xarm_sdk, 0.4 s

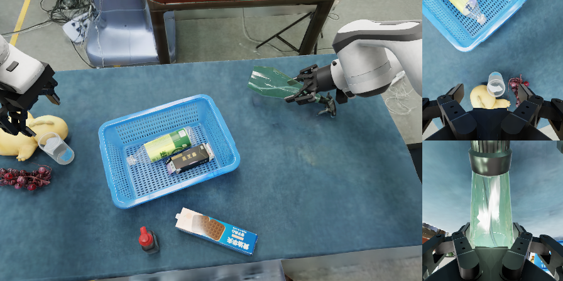R 684 -336 47, 27 65 -72, -93 36 -2, 64. L 520 336 237, 0 0 -100, -90 43 0, 85. Camera 144 -11 766, 46 -5 -88, -10 -99 1
right.set_servo_cartesian([684.1, -336.4, 46.9, -178.4, 44.3, -110.3])
right.set_gripper_position(637)
left.set_servo_cartesian([520.3, 336.4, 236.8, 179.9, -0.1, -115.8])
left.set_gripper_position(850)

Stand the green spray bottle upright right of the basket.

right.set_servo_cartesian([675.1, -341.4, 110.4, -181.7, 36.1, -114.1])
right.set_gripper_position(237)
left.set_servo_cartesian([520.3, 336.5, 236.8, 179.9, -0.1, -115.8])
